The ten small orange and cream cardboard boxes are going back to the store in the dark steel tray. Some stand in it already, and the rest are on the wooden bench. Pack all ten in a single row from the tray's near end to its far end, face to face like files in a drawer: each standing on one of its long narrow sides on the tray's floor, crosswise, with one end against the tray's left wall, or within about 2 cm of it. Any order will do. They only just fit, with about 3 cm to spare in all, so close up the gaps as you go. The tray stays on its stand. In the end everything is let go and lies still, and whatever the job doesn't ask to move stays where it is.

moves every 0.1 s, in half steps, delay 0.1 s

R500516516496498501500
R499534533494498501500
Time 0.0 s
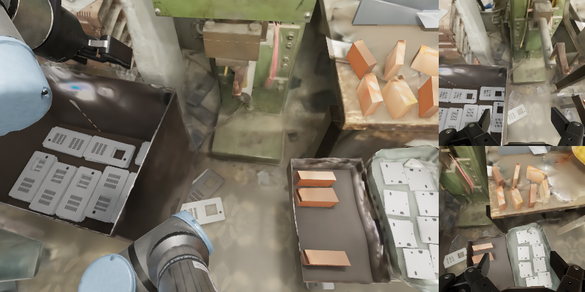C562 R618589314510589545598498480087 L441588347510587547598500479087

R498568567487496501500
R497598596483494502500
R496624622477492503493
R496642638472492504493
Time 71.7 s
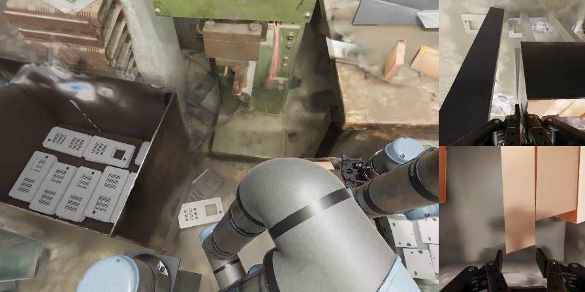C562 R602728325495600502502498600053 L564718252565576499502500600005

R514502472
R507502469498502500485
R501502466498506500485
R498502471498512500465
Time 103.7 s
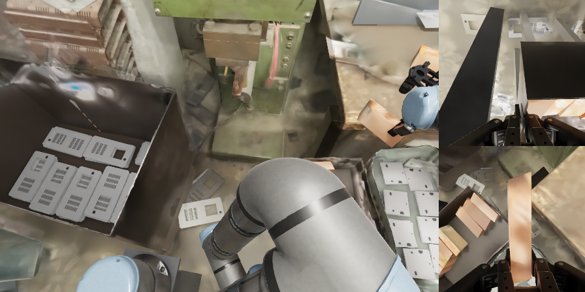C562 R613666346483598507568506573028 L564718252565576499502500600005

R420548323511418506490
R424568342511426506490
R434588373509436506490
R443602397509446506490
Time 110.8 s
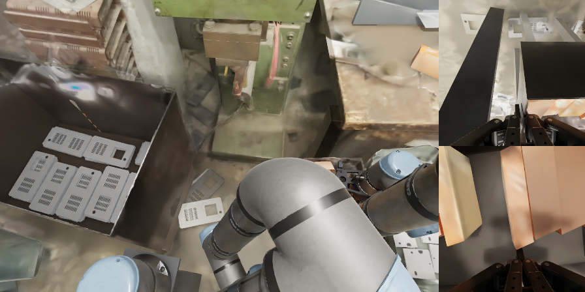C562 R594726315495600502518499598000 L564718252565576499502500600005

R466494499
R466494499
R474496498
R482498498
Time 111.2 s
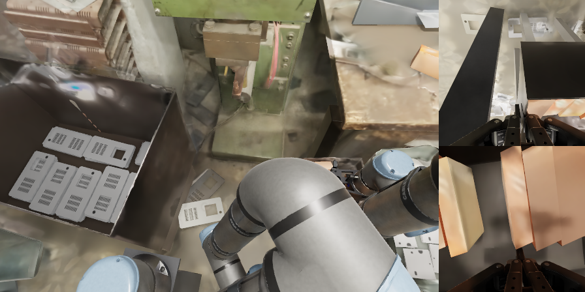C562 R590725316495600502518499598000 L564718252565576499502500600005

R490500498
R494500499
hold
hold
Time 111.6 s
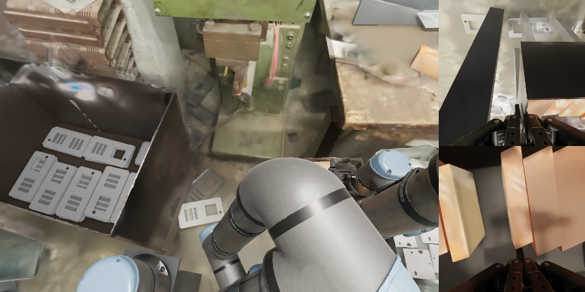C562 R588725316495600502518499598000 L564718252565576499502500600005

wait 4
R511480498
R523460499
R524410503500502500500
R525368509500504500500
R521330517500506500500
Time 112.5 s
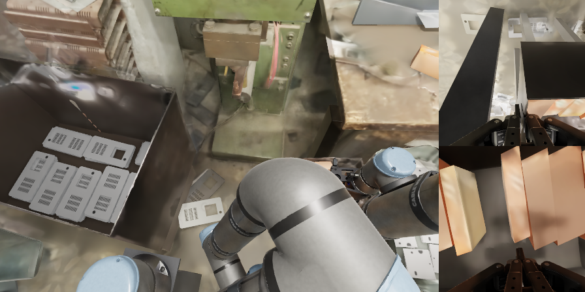C562 R589720316495600501518500598000 L564718252565576499502500600005

R518304522500508500500
R527294537500510500500
R538290549500512500500
R564308573500516502514
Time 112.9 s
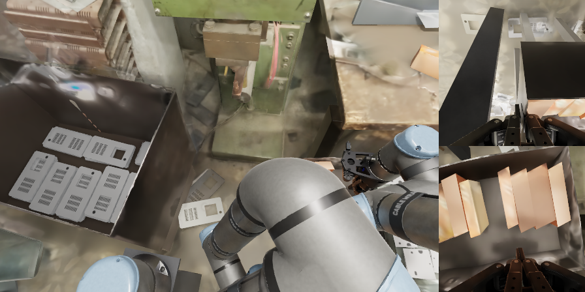C562 R592699319495600501521500598000 L564718252565576499502500600005

R586324593500518502507
R612362615502520502513
R631392631502520502513
R646426645502520500507
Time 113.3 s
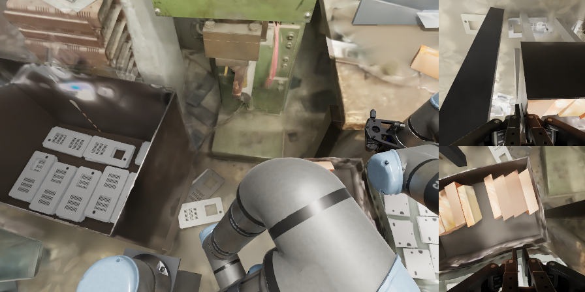C562 R601678329495600502528500596010 L564718252565576499502500600005

R655454651500522500510
R661470654500522500513
R664482657500522502512
R666486657500522502513
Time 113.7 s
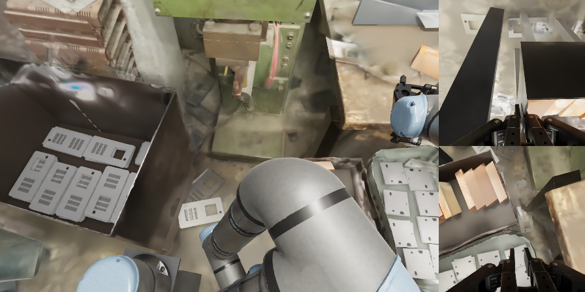C562 R618670347494600503537500593018 L564718252565576499502500600005

R666490657500522502512
R666492657500522502513
R666492657500522500512
R666492657502522500513
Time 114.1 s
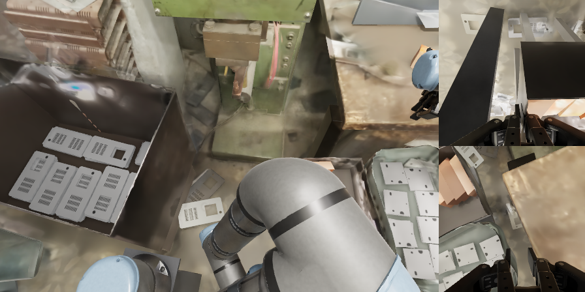C562 R638668367494600503545500589030 L564718252565576499502500600005

R666492657502522500512
R666492657502522502513
R666492657500522502512
R664494657500522502514
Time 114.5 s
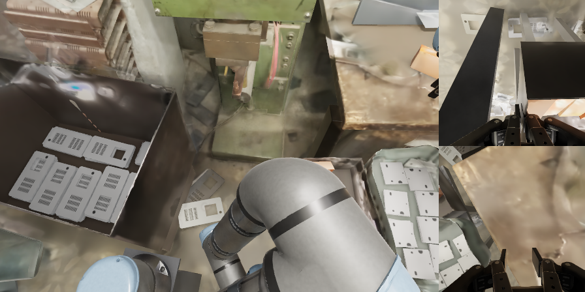C562 R657667386494600504553500585042 L564718252565576499502500600005

R665494655500522502512
R661498652500522502513
R656502647500520502511
R627520620500516500507
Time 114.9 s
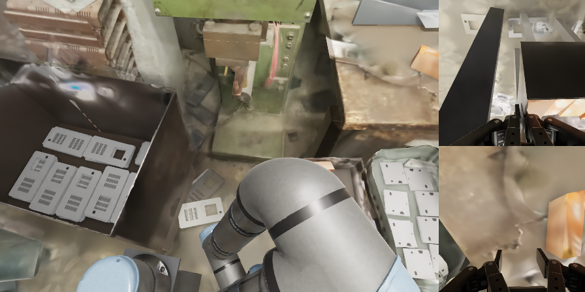C562 R677666406493600505560500580054 L564718252565576499502500600005

R599538591500512500507
R563538557500508500500
R538532531
R521522515
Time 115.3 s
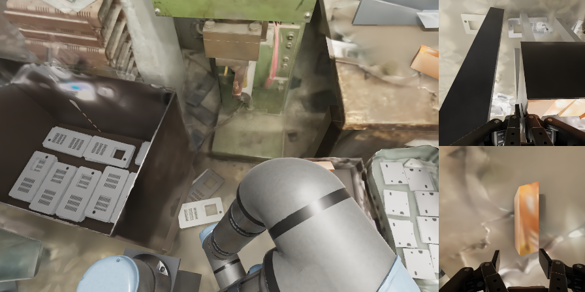C562 R689668418494600505565500576061 L564718252565576499502500600005

R513514505
R508508502
R506506499
R504504499
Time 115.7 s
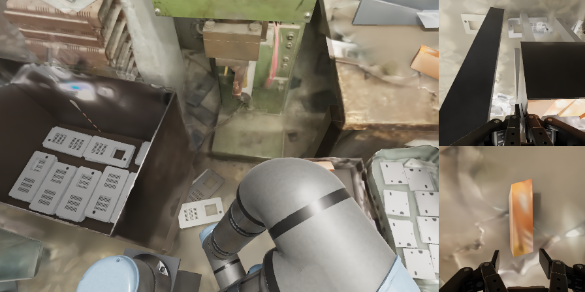C562 R691670420494600505565500576061 L564718252565576499502500600005

R502504498
hold
hold
hold
hold
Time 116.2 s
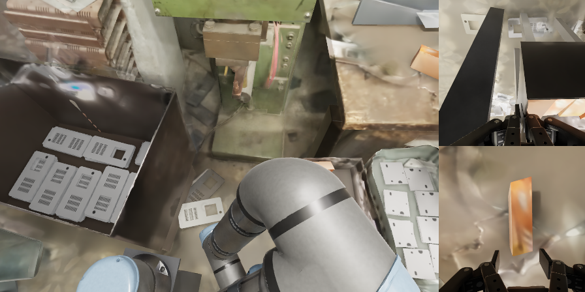C562 R691671420493600505566500576061 L564718252565576499502500600005

hold
R500496502
R500494502
R500494502
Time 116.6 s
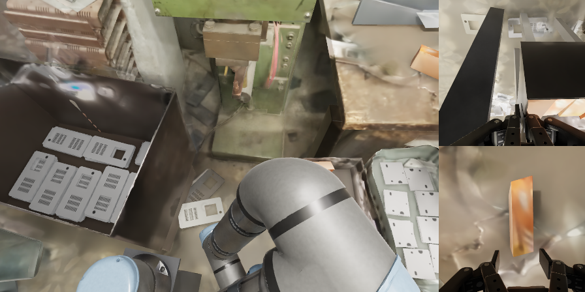C562 R691671420493600505566500576061 L564718252565576499502500600005

R500494502
R500496500
hold
hold
hold
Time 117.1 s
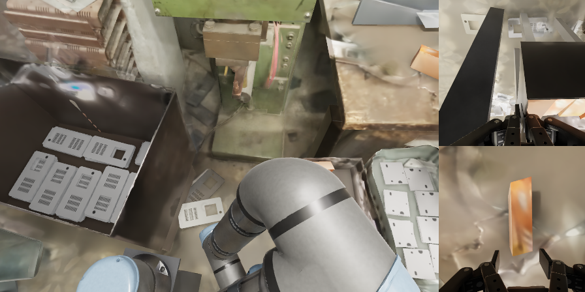C562 R692670420494600505566500576061 L564718252565576499502500600005

hold
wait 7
R501514506
R500530510
R499552512
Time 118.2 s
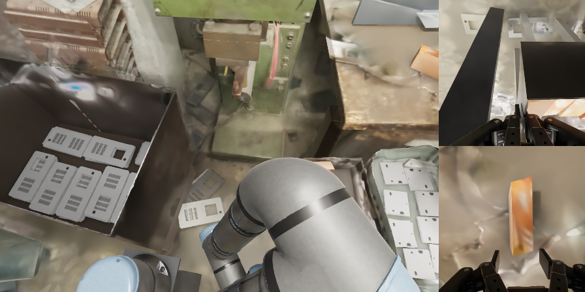C562 R691671420494600505565500576061 L564718252565576499502500600005

R497572512
R496578509
R495580505
R495562503
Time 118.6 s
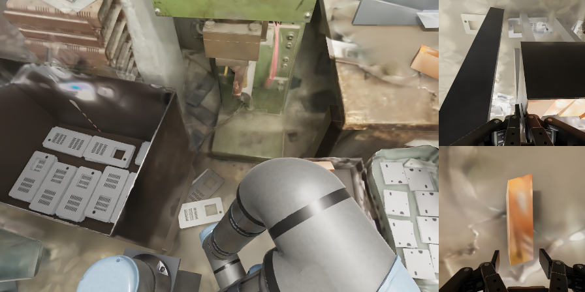C562 R691677421494600506565500576061 L564718252565576499502500600005

R498544502
R498526500500502500460
R498514500500502500460
R498508500500502500460
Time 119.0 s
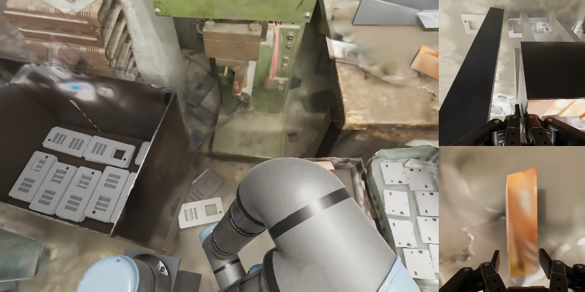C562 R691683421494600506565500576061 L564718252565576499502500600005

R500502500
R500496500500500500460
R500494500500500500468
R500476500500500500468
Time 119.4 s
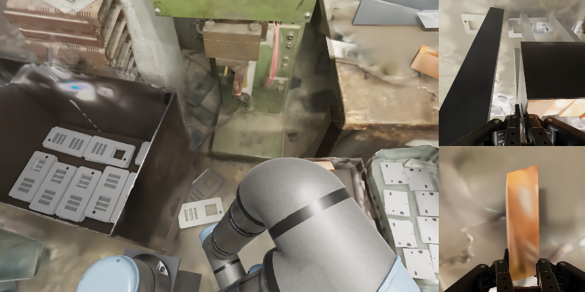C562 R691684421494600506566500575032 L564718252565576499502500600005

R500456500500500500468
R498426498
R497402495
R495394493
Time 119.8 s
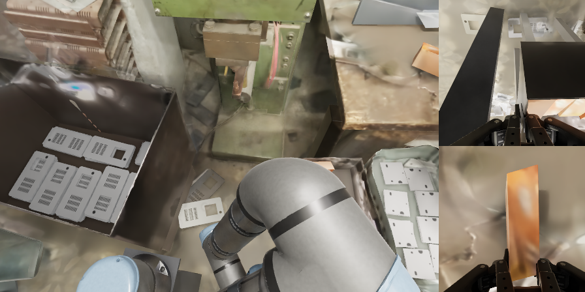C562 R691680421494600505566500575032 L564718252565576499502500600005

R495394493
R495420495
R497444497
R498466498
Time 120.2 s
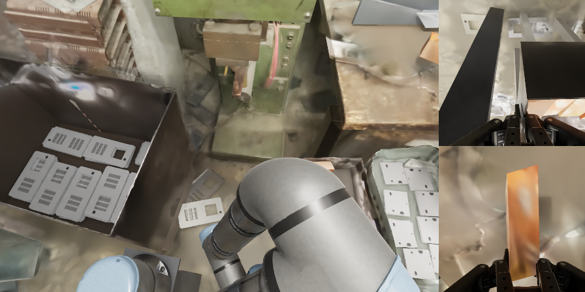C562 R690668420494600505566500575032 L564718252565576499502500600005

R500480500
R500488500
R500492500
R500496500
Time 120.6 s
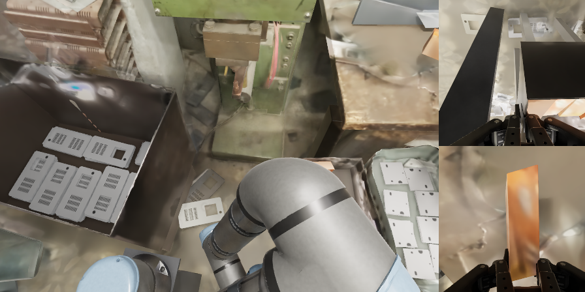C562 R690666420494600505566500575032 L564718252565576499502500600005

hold
hold
hold
hold
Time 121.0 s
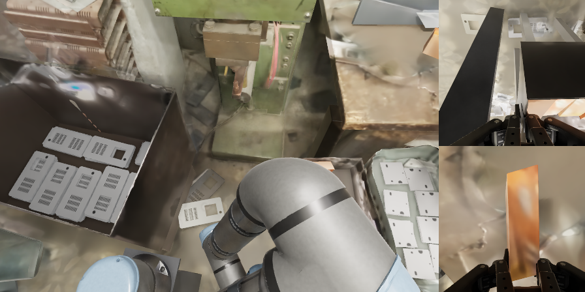C562 R690665420494600506566500575032 L564718252565576499502500600005

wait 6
R485494482500496500490
R469490465500494500490
R436486427500488502490
R409482394500482502490
R382488364502478502490
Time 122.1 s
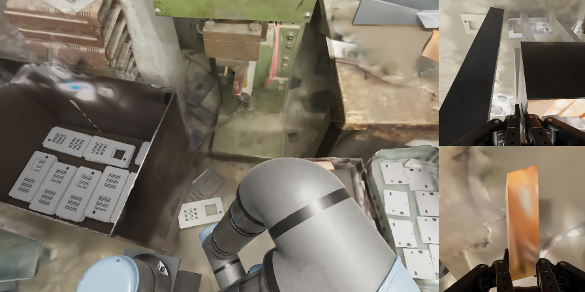C562 R687664416493600505564500577032 L564718252565576499502500600005

R366496344502474502490
R357502331502474502490
R352506324502472502490
R349508322502472502490
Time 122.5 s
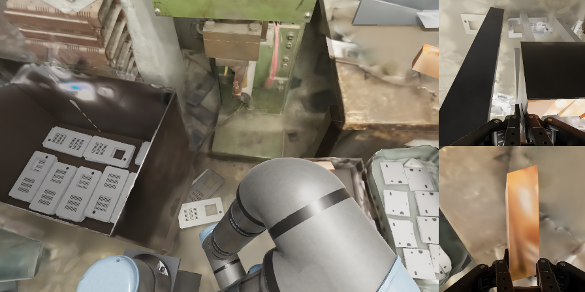C562 R672663399492600505556500583032 L564718252565576499502500600005

R349510322502472502490
R349510322502472502490
R349512322502472502490
R349512322502472502490
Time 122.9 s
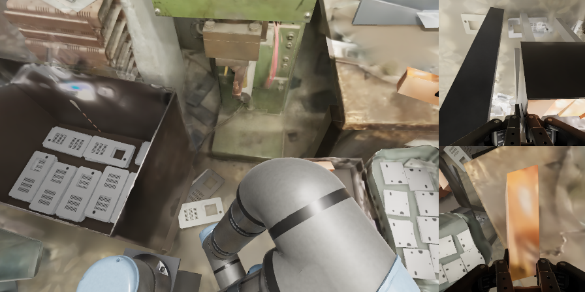C562 R654664378490599505546500589032 L564718252565576499502500600005

R351512322502472500490
R351512322502470500490
R351512322502470500490
R351512322502470502490
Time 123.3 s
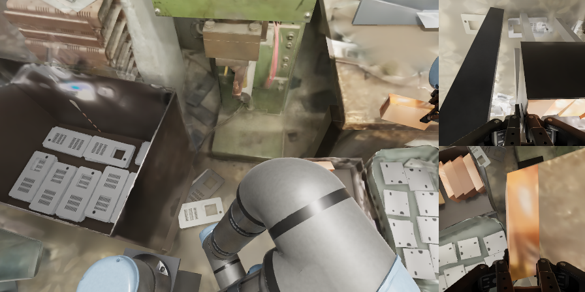C562 R635665357490599504536500593032 L564718252565576499502500600005

R351512322500472502490
R354520325500472502490
R356528327500472502490
R369556342502474502490
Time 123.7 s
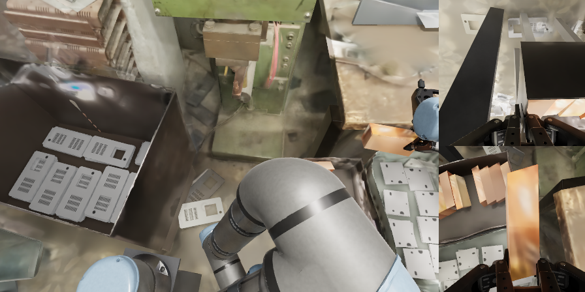C562 R617666336488599503524500597032 L564718252565576499502500600005

R378580355502474502490
R399610380502478502490
R415632400500480502490
R432648418500482502490
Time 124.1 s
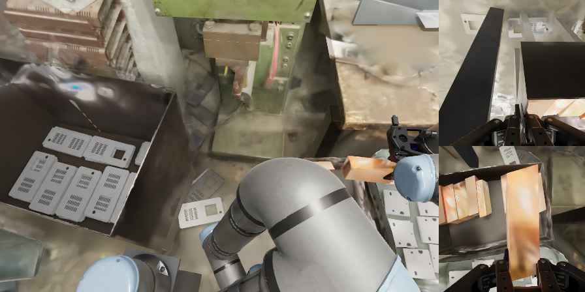C562 R602675318487599503514499599032 L564718252565576499502500600005

R442658430500484500490
R453644443500486500490
R462628451500488500490
R475590466500492500490
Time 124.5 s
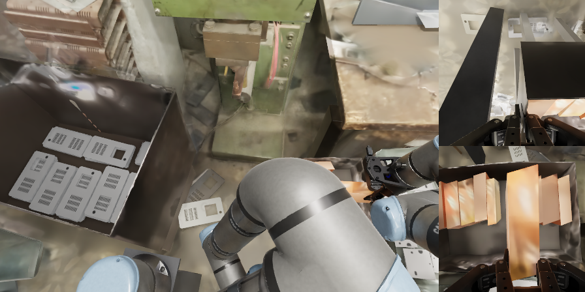C562 R595693310487599502507499600032 L564718252565576499502500600005

R485558476
R493532486
R497516493
R499508496
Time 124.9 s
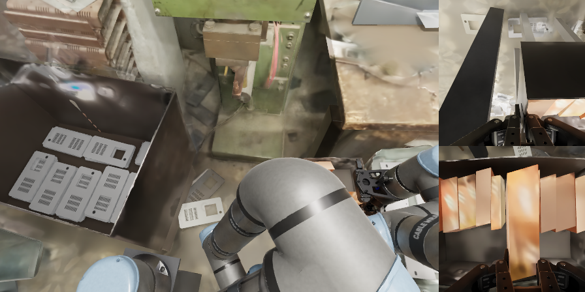C562 R592701307487599502504499600032 L564718252565576499502500600005

R500504498
hold
hold
hold
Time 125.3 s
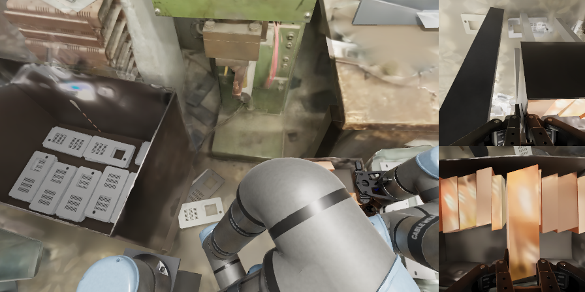C562 R592702306487599501504499600032 L564718252565576499502500600005

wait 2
R500520502
R500540502500504500490
R499564504
R498582502
R498590502
R496594501
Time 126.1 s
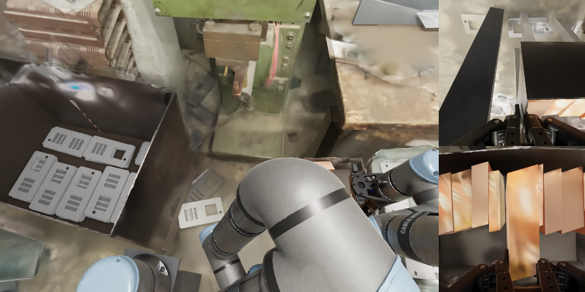C562 R592709307487599502505499600032 L564718252565576499502500600005

R496596501
R496596501
R495590503
R496584507
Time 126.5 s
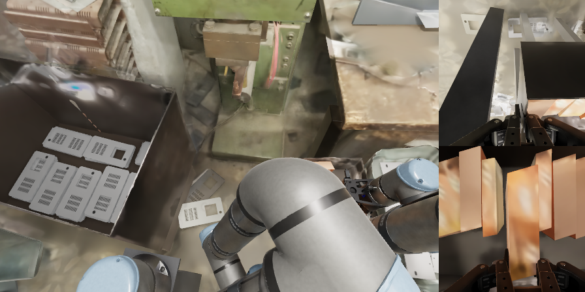C562 R592720307487599501505499600032 L564718252565576499502500600005

R496562507
R499540506
R499522504500502500517
R499510504500502500517
